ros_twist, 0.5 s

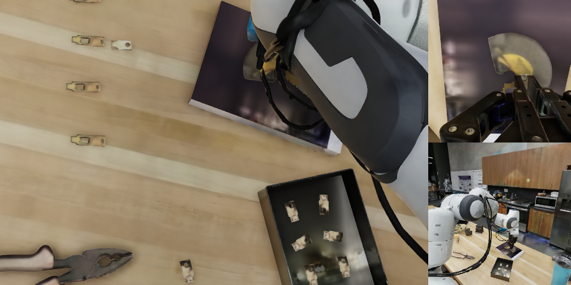R 603 -100 34, 1 2 -100, 95 -30 0, 11. Camera 297 206 695, 27 -27 -92, -7 -96 26

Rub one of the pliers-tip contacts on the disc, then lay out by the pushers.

twist: {linear: {x: 0.013, y: 0.044, z: 0.000}, angular: {x: -0.01, y: -0.01, z: 1.75}}
gripper: {position: 0.000}
